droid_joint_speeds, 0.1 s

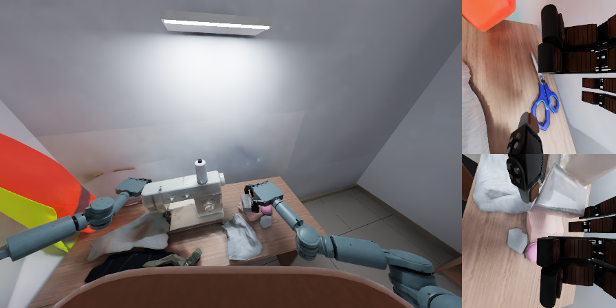R joints 135 -74 2 86 -44 -51 -81, 464 -111 142, -9 10 -99, -99 3 10, 77, tips -68 -61 115, -101 -165 116, -65 -153 116, -14 -82 62, 5 -92 52. L joints -140 -40 -14 78 36 -37 85, 566 528 79, -12 20 -97, 89 45 -2, 98, tips -75 61 115, -98 173 112, -73 185 109, -12 82 59, 8 92 54. Torso joints 136. Base. Camera 54 0 711, 84 0 -55, 0 -100 -1

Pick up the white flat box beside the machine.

[0.26, -0.47, -0.36, 0.53, 0.85, -0.87, -0.23, 0.50, 0.000, 0.000, 0.000, 0.000, 0.000, 0.000, 0.000, 0.000, 0.000, 0.000, 0.000, 0.000, 0.000, 0.000, 0.000, 0.00, 0.00, 0.00, 0.00, 0.00, 0.00, 0.00, 0.31, 0.000, 0.000, 0.000, 0.000, 0.000, 0.000, 0.000, 0.000, 0.000, 0.000, 0.000, 0.000, 0.000, 0.000, 0.000, 0.000, 0.000, 0.000, 0.00]
